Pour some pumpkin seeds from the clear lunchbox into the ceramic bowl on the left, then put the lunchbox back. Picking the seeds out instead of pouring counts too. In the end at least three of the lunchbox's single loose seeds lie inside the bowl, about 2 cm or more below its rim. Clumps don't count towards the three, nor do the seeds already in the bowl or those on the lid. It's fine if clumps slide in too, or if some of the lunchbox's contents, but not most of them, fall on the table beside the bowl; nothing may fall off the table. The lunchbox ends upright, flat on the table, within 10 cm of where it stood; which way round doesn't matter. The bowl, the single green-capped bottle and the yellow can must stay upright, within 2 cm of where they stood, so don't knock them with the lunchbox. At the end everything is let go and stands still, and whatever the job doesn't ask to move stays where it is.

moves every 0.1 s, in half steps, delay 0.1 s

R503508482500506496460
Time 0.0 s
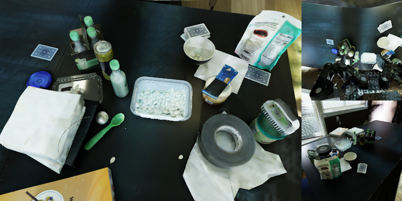C563 R496530408479596483597519484088e518480538

R509518464499510491460
R518542429498526480460
R524562400497538472468
R527590377497554460477
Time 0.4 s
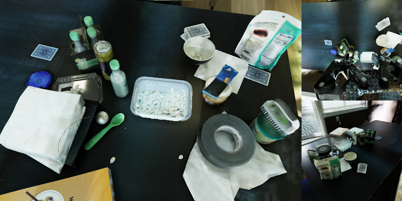C563 R499535402484597482596512475058e518477532

R528608363498564453486
R526622359497572448495
R524628360498576445500
R524632367498576445500
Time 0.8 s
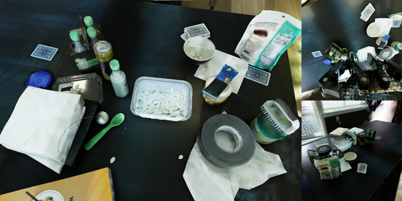C563 R504553383503598482583487445044e516472514

R523634373498578445500
R522638376497578444500
R521644378497578444500
R520654381496576446500
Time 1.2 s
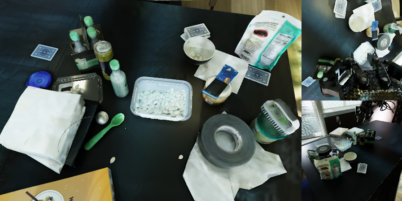C563 R508574366524594474549466420044e512470492

R519662382497574448500
R518666385499566454500
R513668383498560457500
R509654393498544469500
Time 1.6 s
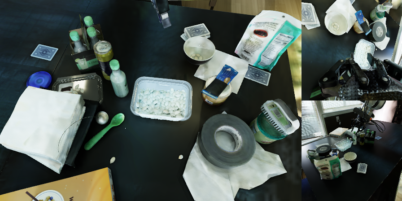C563 R512599352536585462506458410044e509475469

R504642400497530479500
R500610417497516490500
R497580432495508496500
R494542450495504499500
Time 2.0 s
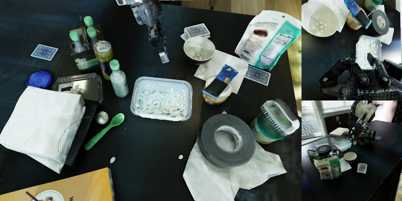C563 R513619343538583459492459409044e507485451

R495514464495504499500
R496496474495502499500
R496490481
R498490485
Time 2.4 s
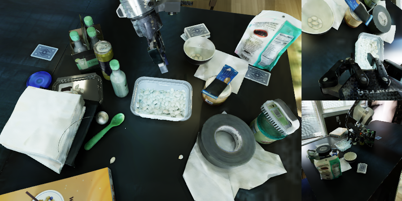C563 R513622340538583458492458410044e506488446

R498492489
R498494492
R497498495
hold
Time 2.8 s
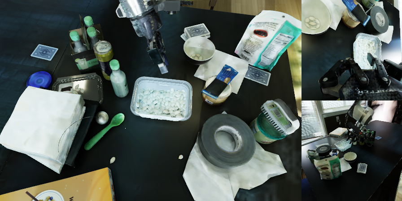C563 R512621338538582457491457410044e506488446

hold
hold
hold
R502522492500502500500
R503542485
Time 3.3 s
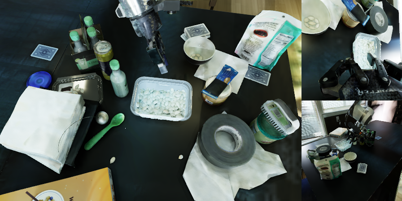C563 R512621338538582456491456411044e506489445

R502564476
R498580469
R497580467
R494572466
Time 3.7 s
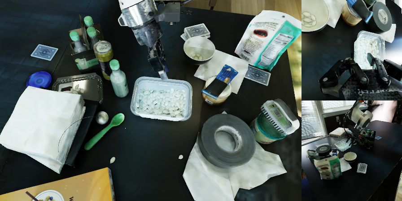C563 R513630336538582456490457410044e505494440

R494548474
R496524481
R497506488
R499496491
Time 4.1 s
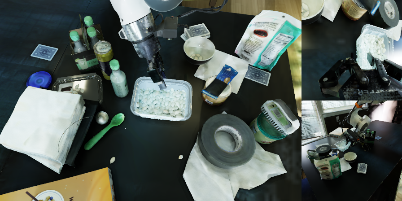C563 R512637333538582457490457410044e504499435

R500494493
R501496497
hold
hold
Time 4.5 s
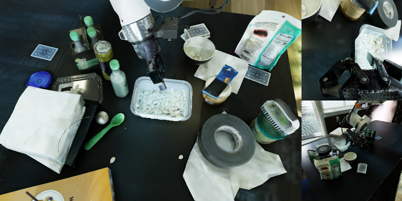C563 R512636332538582456490456411044e504500435

hold
R499498503500502500460
R499498503500502500460
R501498502500500500460
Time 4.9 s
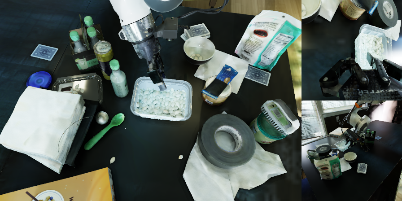C563 R512636332537581456490456411032e504500435

R501498502500500500468
R501500502500500500477
R499500503500500500486
R499500503500500500490
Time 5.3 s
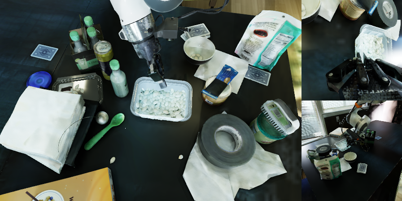C563 R512636332537581456490456411009e504500435

R499500503500500500491
R499500503500500500491
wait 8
R506480506
R511460507
R509422520509488499491
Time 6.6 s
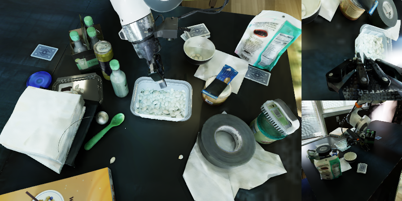C563 R512635333537581456490456411009e504498436

R504386530516476500491
R493366544528458500491
R480360553535446500491
R470376555541440506491
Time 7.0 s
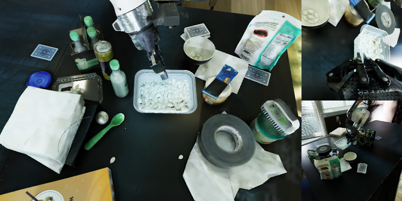C563 R512621336544585471508464407009e504492442

R461394548543438510491
R464418533541436515491
R467434519541434518491
R475448505539434523491
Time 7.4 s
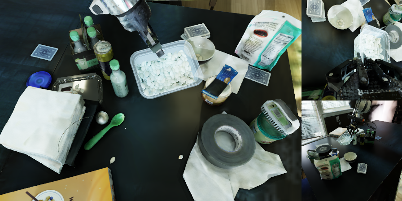C563 R507605344545589502542481411009e504489445

R476460495537432527491
R482470485533432532491
R484474481532430535491
R492476479529428537491
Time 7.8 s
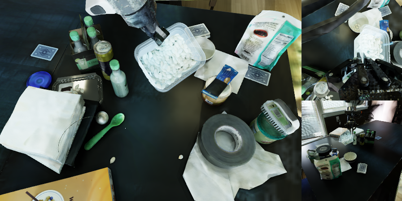C563 R507598346529591528571499430009e506495439

R498474478525428539491
R510476478521428539491
R518476480517428541491
R529478485514428543491
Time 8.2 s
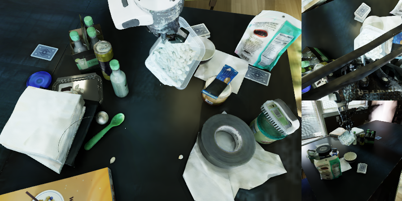C563 R511595345501591542591517461009e513503432

R533478490511428542491
R543480498507428543491
R549482504504428542491
R547488509500434539491
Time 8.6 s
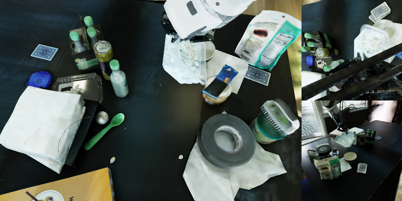C563 R520595344469587539594534498009e524505432

R546492515496438537491
R531492514494450529491
R517490513495460524491
R496484509496476516491
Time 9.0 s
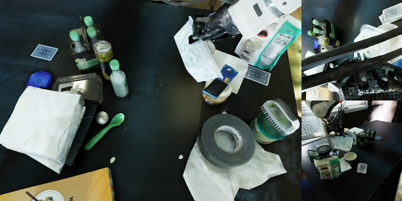C563 R531598346449582527586546523009e532502435

R481480504495486512491
R476476498496494509491
R475474494495496508491
R477476493495496508491
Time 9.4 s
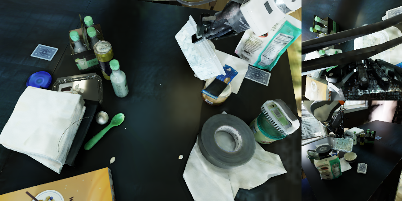C563 R531598347447581524584547527009e533500437

R479476492495496508491
R484480496497498506491
R489488497
R495494499
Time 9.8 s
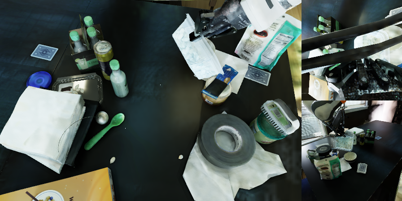C563 R529595346444580522582550527009e532499438

hold
hold
hold
hold
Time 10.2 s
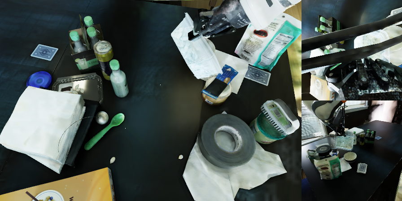C563 R528595346444580522582550527009e532499438

hold
hold
hold
hold
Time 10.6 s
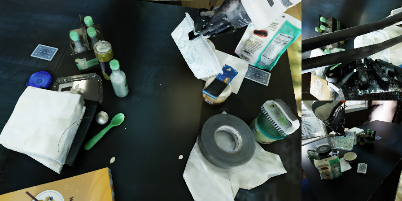C563 R528595346443580522582551527009e533499439

hold
R505498501497502506491
R511496503494500513491
R518492510486502520491
R521490520482506525491
R520486534471508526491
R517482545464510526491
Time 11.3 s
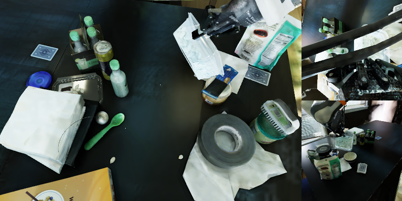C563 R531594347435575516576561521009e536498441

R513480557455510522491
R512480563450510518491
R507482570447508513491
R502486575447508508491
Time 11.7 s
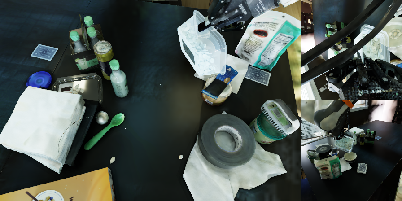C563 R535593353427568503568573502009e538492448

R494492573450506502491
R489498572451504496491
R482498564457504490491
R478498557462502487491
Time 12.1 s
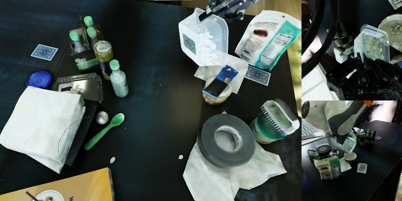C563 R535593362425565489566573482009e536484458

R481494546471502487491
R486492536480500489491
R492492526488500491491
R497494515491500493491
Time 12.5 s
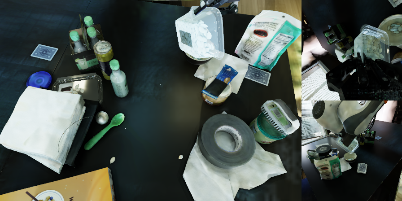C563 R533593367428567482569567473009e532480464

R500494507495500496491
R501496502
R501496502
R501496502
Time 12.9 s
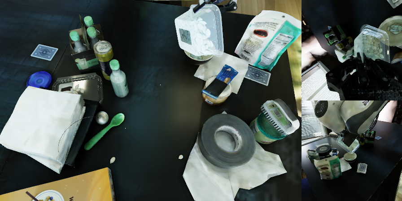C563 R532593367428567482569566472009e531478466

R501496502
R501496502
hold
hold
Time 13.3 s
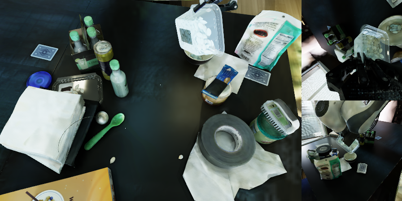C563 R533592368429568481570565472009e531478466

hold
hold
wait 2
R491498493505498492491
R483496487510498485491
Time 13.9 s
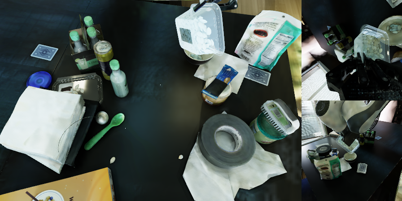C563 R533592368429568481571565472009e530478467

R468480477520498472491
R453466472532498460491
R438456462532512451491
R429450454525528448491
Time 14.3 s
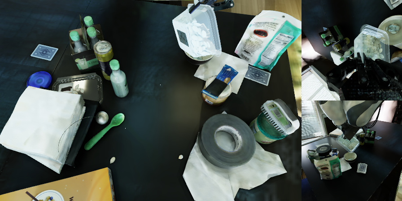C563 R526589364441580489580556477009e526477467

R433468449518540448491
R438488446513548448491
R450510451512552449491
R457526451510554450491
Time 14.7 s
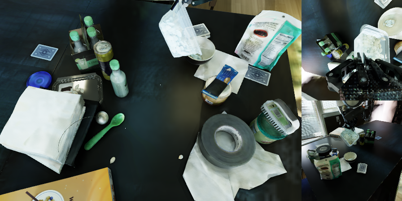C563 R514584358464593504584534459009e519477465

R467540452507554449491
R473546453503554450491
R483550455498554450491
R489554453493554448491
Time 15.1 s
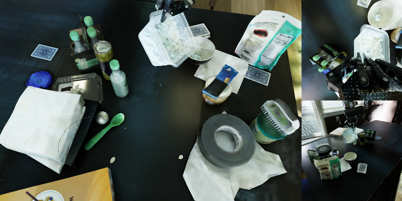C563 R507589354491599511574514434009e516479459

R498558453487554450491
R502562452483554452491
R512570453477556453491
R520578458474556455491
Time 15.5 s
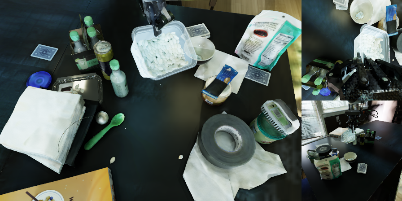C563 R505597348517599501552492415009e512481455

R528586458470556457491
R535590456468554458491
R538602450466554462491
R537612445464556466491
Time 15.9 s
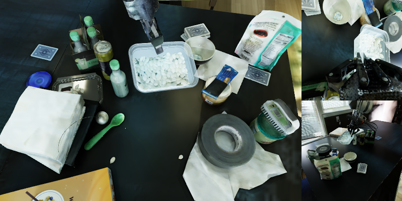C563 R509609342534591477521469407009e510484451

R532622444465550472491
R526630445470544476491
R512614453479530484491
R499592452488518491491
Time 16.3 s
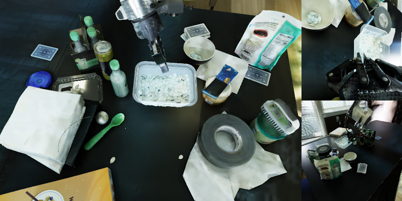C563 R513627338537582455496454411009e508491443

R492562451491510493491
R492542456492506495491
R498524462492506495491
R502514468494504497491
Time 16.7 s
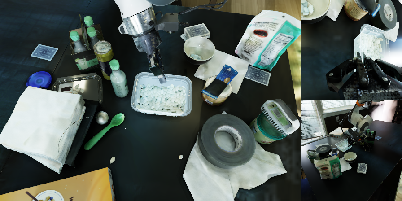C563 R511635335536581453493452412009e505497437

R505508474495504496491
R506508478495504496491
R507508480495504496491
R505508481495504496491
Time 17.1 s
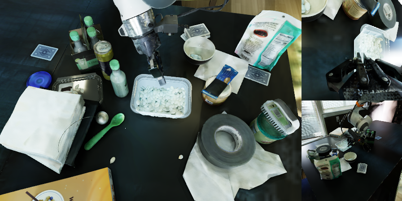C563 R512635334536580452492451413009e505498436

R503508482
R500508488
R500504493
hold
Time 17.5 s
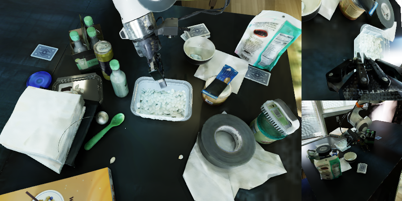C563 R512636332537579450490450414009e504499435

hold
hold
R502502503
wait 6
R500500504502500499535
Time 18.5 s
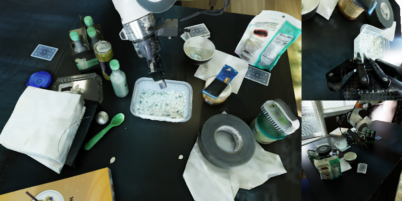C563 R512636332536579450490450414009e504500435

R500500504502500499535
R500500504502500499534
R500500504502500499526
R501500502502500499517
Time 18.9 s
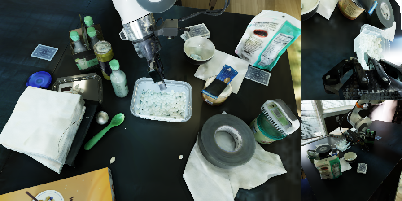C563 R512636332537579450490450414035e504500435

R501500502502500499509
hold
hold
hold
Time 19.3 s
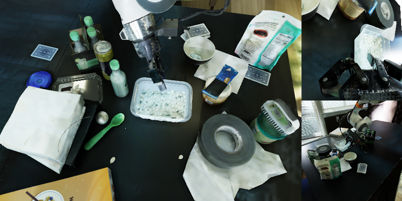C563 R512636332537579450490450414044e504500435

hold
hold
hold
hold
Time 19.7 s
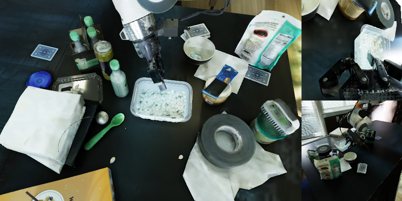C563 R512636332537579451490451414044e504500435

R500480507
R501462513
R502420522
R504382530
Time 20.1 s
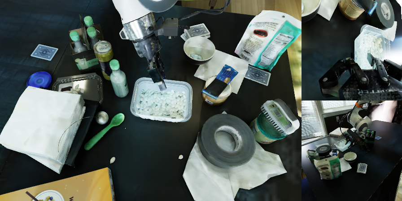C563 R512634332536579451490451413044e504497437

R505354527
R505342525
R505366525
R503396524
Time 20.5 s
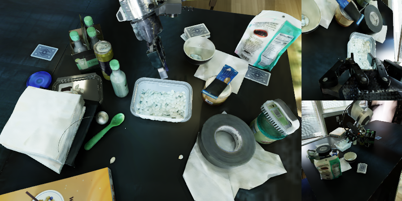C563 R512614333536579450490450414044e506488446

R503440524
R501472521
R502490515
R501496509
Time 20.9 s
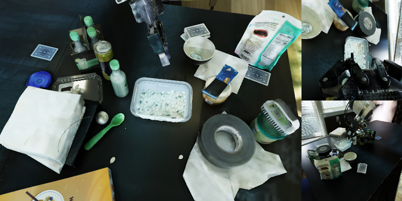C563 R512607335536579451490451414044e508483452

R500494504
R501492502
R501492502
R501492502
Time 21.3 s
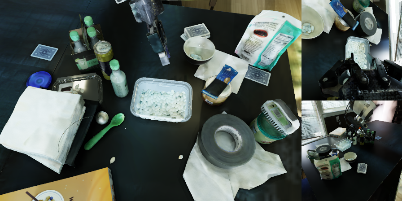C563 R512607336537579451490451413044e508483453

R501494502
hold
hold
hold
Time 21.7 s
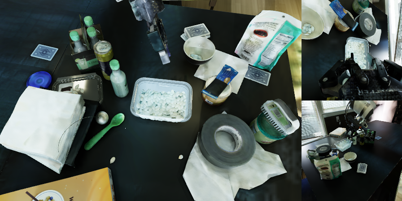C563 R513606336537579451490451414044e508483453

hold
hold
hold
hold
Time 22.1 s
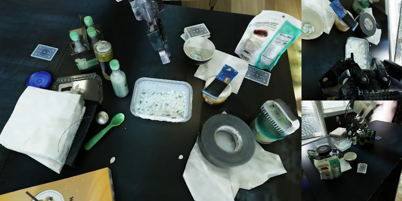C563 R513606336537579451490451414044e508483453

hold
hold
hold
hold
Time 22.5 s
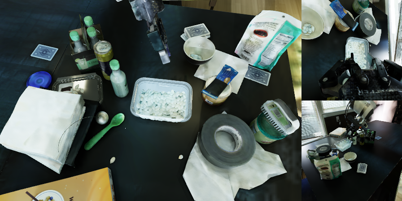C563 R513606336537579451490451414044e508483453

hold
hold
hold
hold
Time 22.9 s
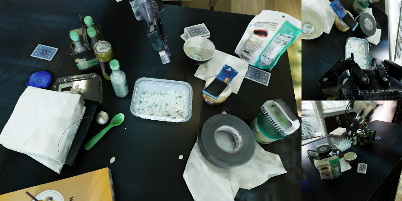C563 R513606336537579451490451414044e508483453

done
